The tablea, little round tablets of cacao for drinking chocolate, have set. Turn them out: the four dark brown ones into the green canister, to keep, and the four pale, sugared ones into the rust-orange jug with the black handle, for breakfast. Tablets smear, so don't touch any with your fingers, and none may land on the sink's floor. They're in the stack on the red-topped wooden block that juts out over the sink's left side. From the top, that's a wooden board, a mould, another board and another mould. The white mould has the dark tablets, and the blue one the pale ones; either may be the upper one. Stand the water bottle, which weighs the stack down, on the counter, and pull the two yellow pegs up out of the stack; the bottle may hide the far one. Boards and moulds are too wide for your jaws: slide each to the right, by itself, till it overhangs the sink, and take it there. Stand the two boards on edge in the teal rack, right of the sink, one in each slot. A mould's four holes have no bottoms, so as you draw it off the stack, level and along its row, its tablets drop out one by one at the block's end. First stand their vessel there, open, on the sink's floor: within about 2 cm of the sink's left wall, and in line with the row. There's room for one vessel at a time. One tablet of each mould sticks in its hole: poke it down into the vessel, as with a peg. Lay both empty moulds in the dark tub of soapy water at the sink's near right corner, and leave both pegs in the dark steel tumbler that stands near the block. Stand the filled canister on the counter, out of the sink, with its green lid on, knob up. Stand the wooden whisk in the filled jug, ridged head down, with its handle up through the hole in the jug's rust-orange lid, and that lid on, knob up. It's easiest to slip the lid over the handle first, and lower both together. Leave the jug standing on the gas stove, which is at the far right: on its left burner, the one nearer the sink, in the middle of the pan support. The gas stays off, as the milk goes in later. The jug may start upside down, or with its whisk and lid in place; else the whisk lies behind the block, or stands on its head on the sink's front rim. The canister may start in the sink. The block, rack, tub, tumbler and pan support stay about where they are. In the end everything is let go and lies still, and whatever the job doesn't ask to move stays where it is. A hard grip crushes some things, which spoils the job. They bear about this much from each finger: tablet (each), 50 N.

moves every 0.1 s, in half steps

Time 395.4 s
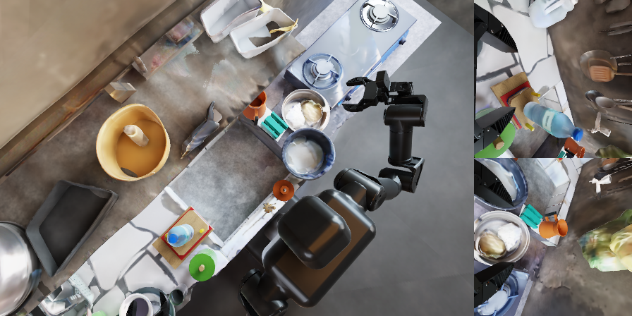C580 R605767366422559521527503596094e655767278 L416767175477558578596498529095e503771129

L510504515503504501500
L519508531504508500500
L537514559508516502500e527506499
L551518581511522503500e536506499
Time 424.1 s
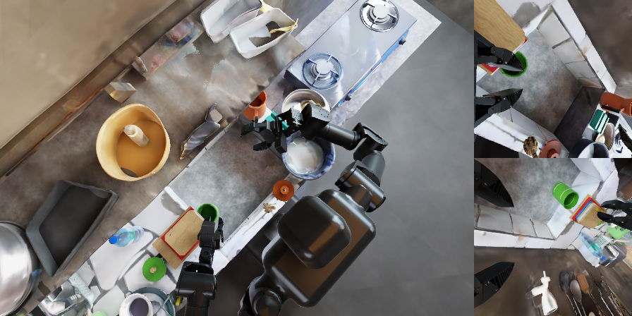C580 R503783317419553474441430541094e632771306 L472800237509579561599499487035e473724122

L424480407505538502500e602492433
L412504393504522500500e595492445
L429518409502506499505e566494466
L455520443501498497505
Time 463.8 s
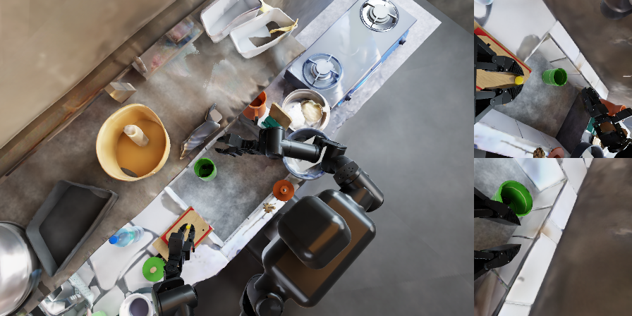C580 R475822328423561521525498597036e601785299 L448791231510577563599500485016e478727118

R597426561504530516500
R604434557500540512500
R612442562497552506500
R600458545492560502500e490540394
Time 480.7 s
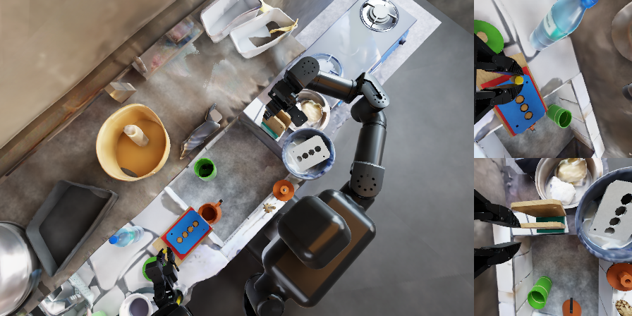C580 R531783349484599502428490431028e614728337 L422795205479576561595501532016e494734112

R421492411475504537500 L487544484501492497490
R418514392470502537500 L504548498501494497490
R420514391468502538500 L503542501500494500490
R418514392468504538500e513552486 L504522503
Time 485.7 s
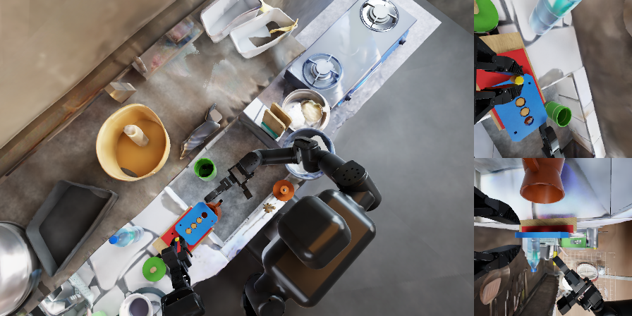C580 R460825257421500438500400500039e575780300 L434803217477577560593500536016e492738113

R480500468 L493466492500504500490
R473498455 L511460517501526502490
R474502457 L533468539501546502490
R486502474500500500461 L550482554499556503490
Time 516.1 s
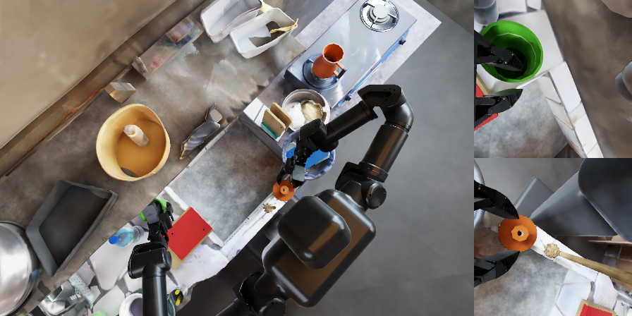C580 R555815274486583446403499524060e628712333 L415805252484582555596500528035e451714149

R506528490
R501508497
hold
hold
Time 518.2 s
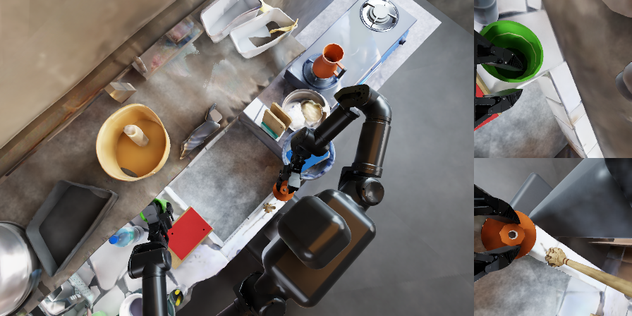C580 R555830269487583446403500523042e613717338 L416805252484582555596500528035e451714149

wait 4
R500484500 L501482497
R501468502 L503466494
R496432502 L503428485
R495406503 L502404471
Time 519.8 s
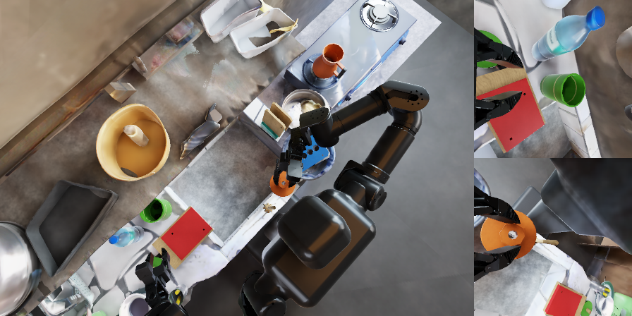C580 R544773273491582444401501517042e629700330 L414798201475577559592500539045e492743115

R471426514 L473564380502494499500
R478448510504496503490 L465578387
R491476505 L467582402
R495492503 L467580411e506520506
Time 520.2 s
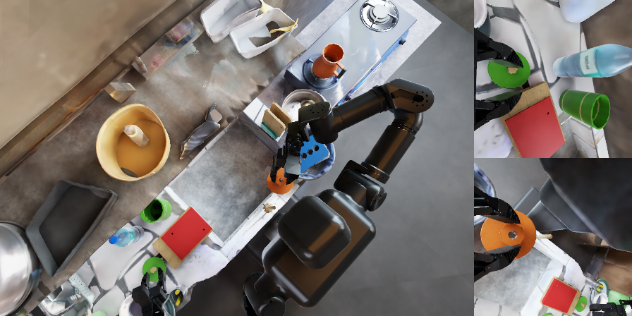C580 R540764274492583445401500515042e627694329 L407812180474577559592500540047e499743113

L474560437e499520507
L482540460
L491516484
L497506495
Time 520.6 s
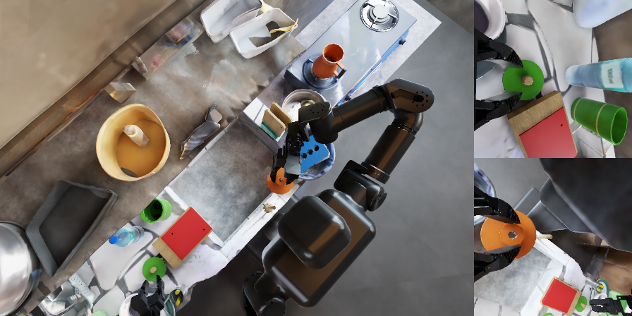C580 R540764274492583445401500515042e627694329 L404819172474577558591500541047e498746114

hold
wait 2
R496500484
R492500465
R490500437
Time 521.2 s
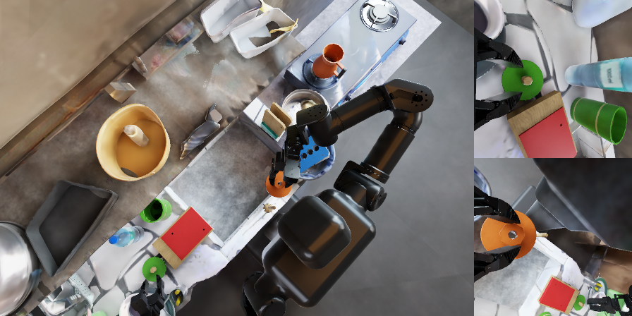C580 R538764269491583445401499516042e623690329 L404819173474577559591500541047e498746114

R487502418
R489502413
R490502414
R493508438
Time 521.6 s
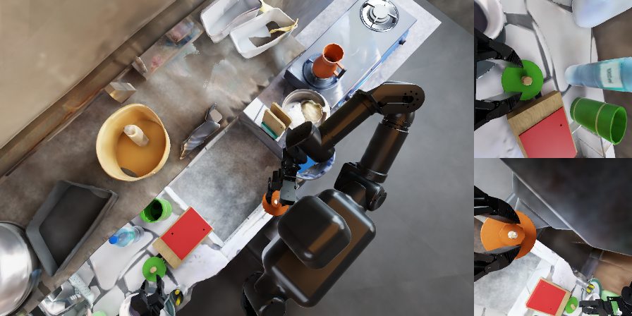C580 R535764252491583445401499515042e609679327 L404819173474577559591500541047e498746114

R498514458
R500520479
R503524494
R502534499
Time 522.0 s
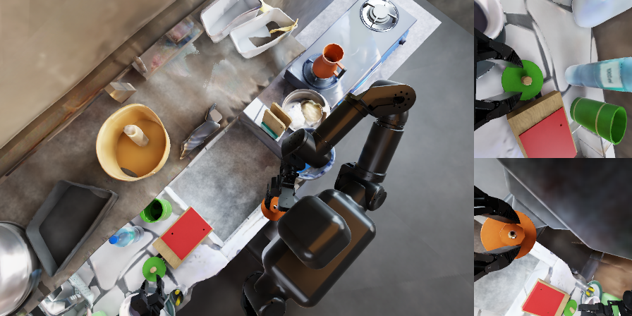C580 R534767249491583445401499515042e602677327 L404819173474577559591500541047e498746114

R504544498
R506562499
R506574499
R510588497
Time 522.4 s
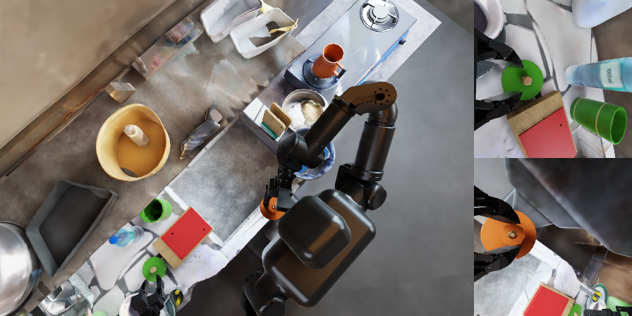C580 R534780249490583446401498514042e594683330 L404819173474577559591500541047e498746114

R507594496e448562526
R507596496e450568525
R505596497
R508590498
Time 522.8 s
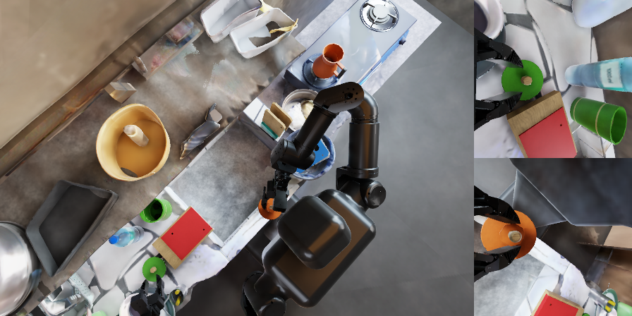C580 R534797249491583446401498514042e585694333 L404819173474577559591500541047e498746114

R508586498
R506572499
R506562499
R506546499
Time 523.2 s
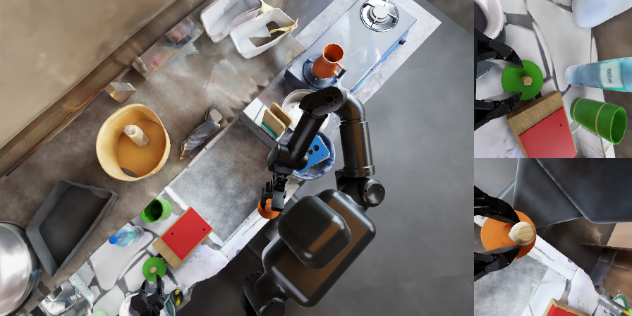C580 R535812249491583445401499515042e578704335 L404819173474577559591500541047e498746114

R506538499
R504522498499502498515e500524504
R504510498499502498515e505514504
R502502499498500501513
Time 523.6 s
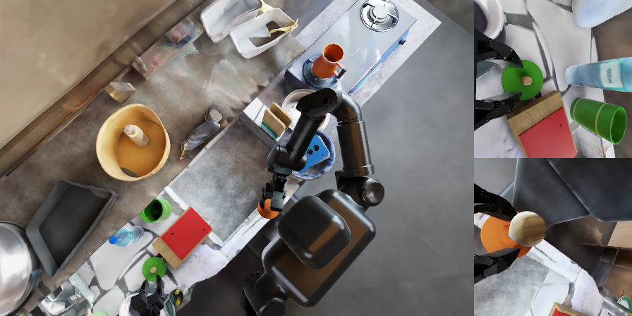C580 R535816248491583445401499515052e577708335 L404819173474577559591500541047e498746114

R502500499500500500506
R504502500
R504502500
hold
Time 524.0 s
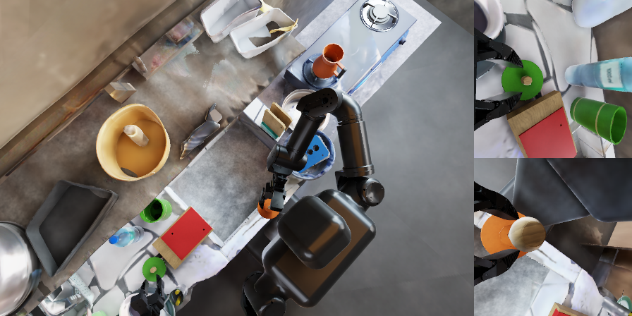C580 R535816248491583445401500515056e577708335 L404819173474577559591500541047e498746114

hold
R500482500496500500500
R500462500489500501500
R498424501481500503492
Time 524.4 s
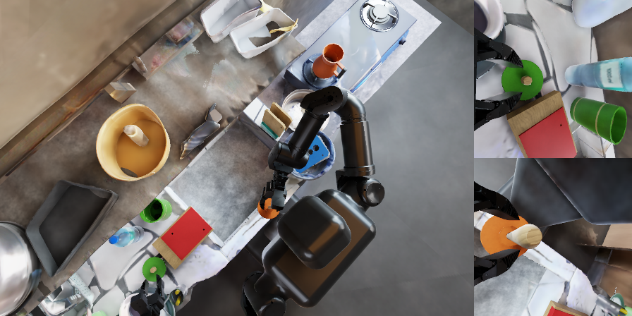C580 R536810248491580440401501515055e583706336 L404819173474577559591500541047e498746114

R498398501477500504492
R494384501476502506488
R494384501474502507492e599488502
R496412500481500506493e575500500
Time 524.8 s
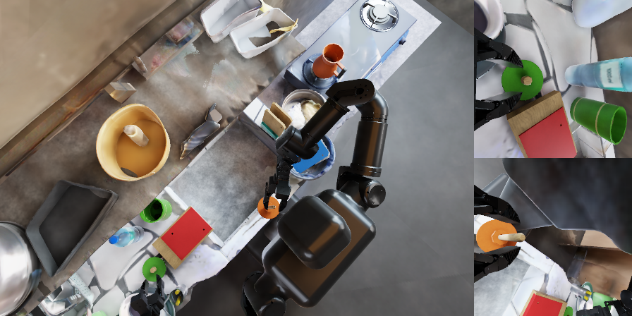C580 R536788248489568427401501515044e600702337 L404819173474577559591500541047e498746114

R494440501487500505500
R497470499494500501460
R496490502498502501460
R498496501501500502469
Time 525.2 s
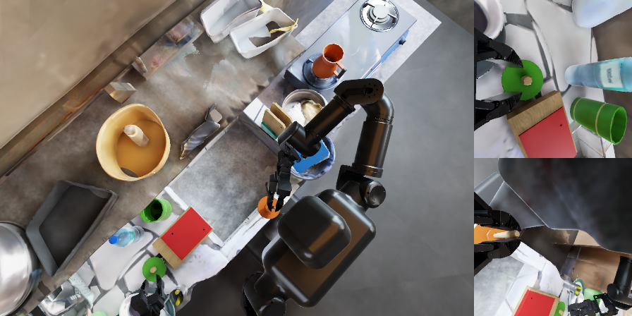C580 R535783247488564424401500515014e604702337 L404819173474577559591500541047e498746114

R500498500501500502488
R500498500500500500488
R498498501500500500488
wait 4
R497480504
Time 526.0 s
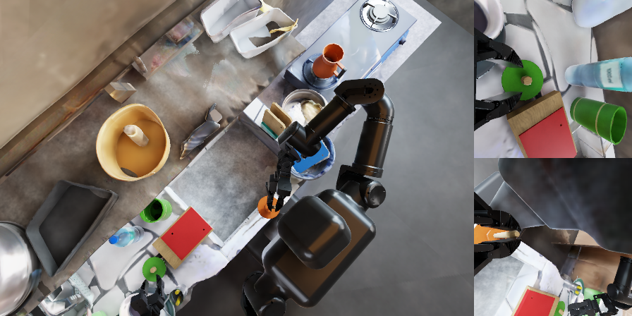C580 R535782248489564424401500515014e606702337 L404819173474577559591500541047e498746114

R496460505
R483434535501512502490
R475418562501524502490
R462414589502538504490
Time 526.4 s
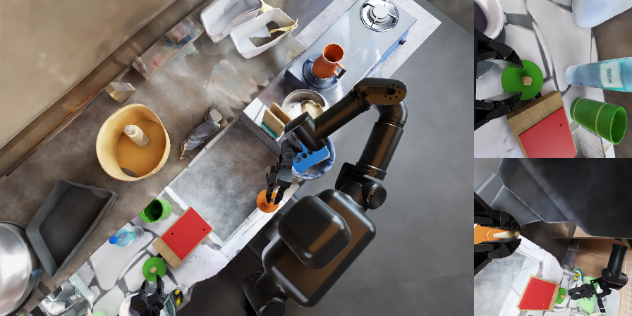C580 R532769257480564426404501527014e617699334 L404819173474577559591500541047e498746114

R461416604501544502490
R460416611501546502490
R458416614502548504490
R468418616502548504490
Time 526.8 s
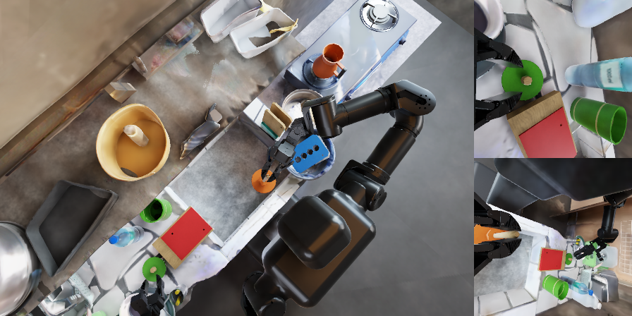C580 R524753279457565437418502557014e634703328 L404819173474577559591500541047e498746114

R477420620502548504490
R495426624502548504490
R508430628502548504490
R526438627500546504490
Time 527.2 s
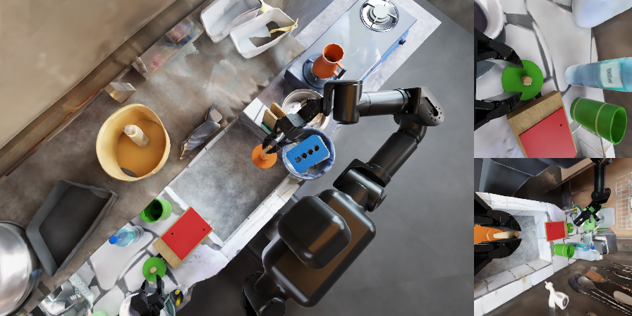C580 R525740304438565456442501582014e643710324 L404819173474577559591500541047e498746114

R538444627502544504490
R550450625501542502490
R557454624501542502490
R560458622500542504490
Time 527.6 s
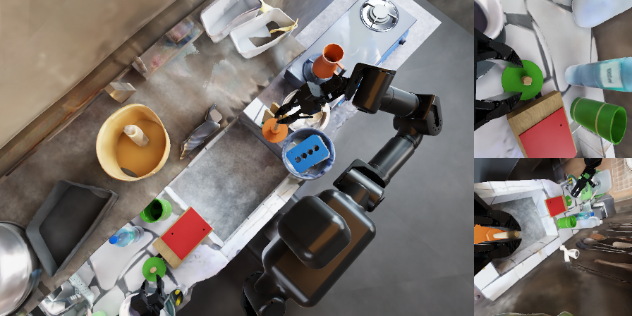C580 R536731330428565477470500595014e648719321 L404819173474577559591500541047e498746114

R564462620500542504490
R566470621499542503490
R569478622500542500490
R573490620500544500490
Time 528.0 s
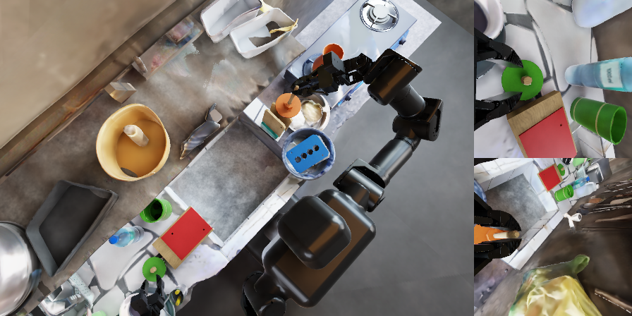C580 R550725355424565501500499600014e650724319 L404819173474577559591500541047e498746114

R576500618498544501490
R578510617498544501490
R579518614498546501490
R580524613498546501490
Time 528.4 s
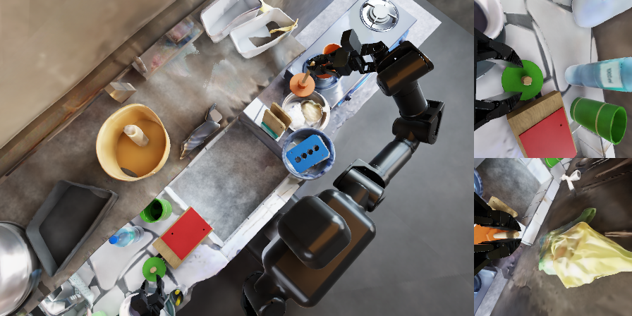C580 R563727376427564522528499596014e651726317 L404819173474577559591500541047e498746114

R582524612498544501490e510500490
R579524607498542501490e508494493
R575522600500540500490
R553514571500528500490
